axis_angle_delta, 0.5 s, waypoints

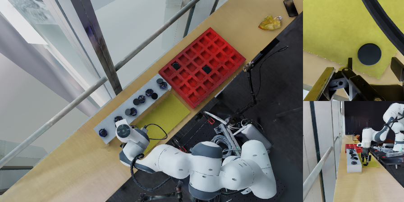R 554 352 34, 1 1 -100, -43 90 0, 66. Camera 341 362 1466, 20 -19 -96, -67 -74 1

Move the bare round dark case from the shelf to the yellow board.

position: 2.0 2.2 9.0; rotation: -0.02 -0.08 -1.00 11.2
